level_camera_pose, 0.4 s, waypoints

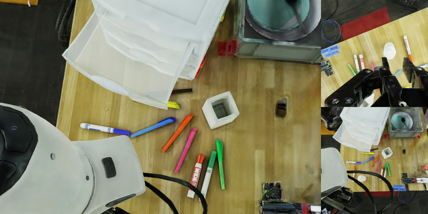R -95 548 -27, 5 99 -16, -89 12 44, 24. Camera 955, 0 97 24, 100 0 0
R476637243505599484411512544024

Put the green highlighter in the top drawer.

R496665252512597477404517522022
